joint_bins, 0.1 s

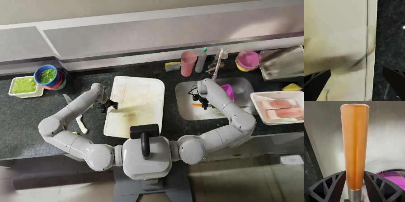R joints 29 -14 -43 -99 1 29 79, 364 -438 61, -3 -18 -98, 99 -13 0, 26. L joints -14 -28 26 -103 27 -54 -52, 408 248 51, 6 -9 -99, 15 98 -8, 89. Camera -175 -21 1219, 47 -3 -88, -9 -100 -2

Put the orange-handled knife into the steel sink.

125 127 128 129 130 128 124 0 129 128 128 128 130 129 130 255
